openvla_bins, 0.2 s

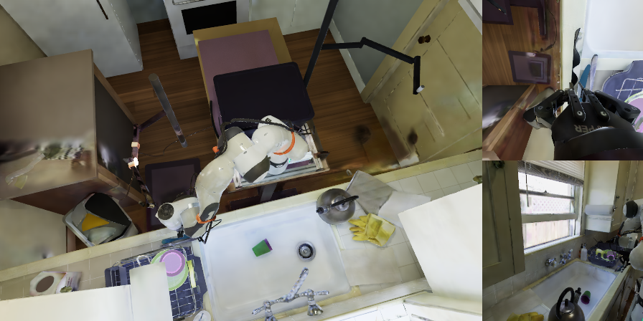R -308 348 1463, 0 40 91, 22 89 -39, 17. Camera 1552, 0 -36 -93

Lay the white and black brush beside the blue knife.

113 132 127 128 128 128 1
